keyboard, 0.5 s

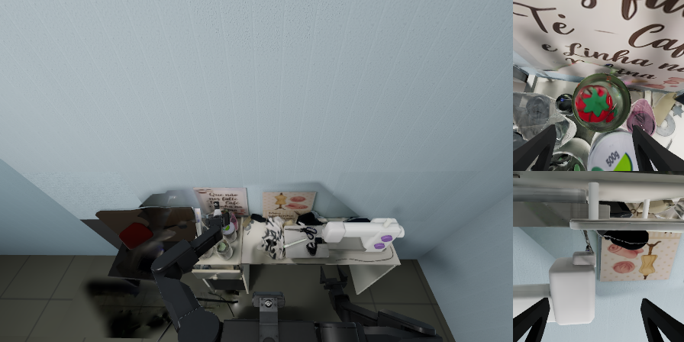R 338 1176 370, -7 10 99, -100 0 -7, 82. L -251 1120 644, -8 75 66, 99 0 12, 68. Camera 1292, -3 74 67, 100 3 0

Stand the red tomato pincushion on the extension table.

L> f13 w9
